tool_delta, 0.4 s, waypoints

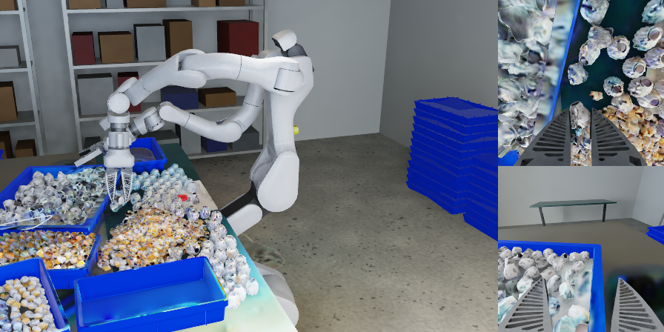R -683 698 1995, -87 46 -17, -17 3 98, 119. L -457 739 1692, -3 98 -20, 95 9 31, 35. Base. Camera 816, 0 34 94, 100 0 0

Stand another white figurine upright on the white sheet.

R500500500500500500499 L506500495501508499496 B500500501
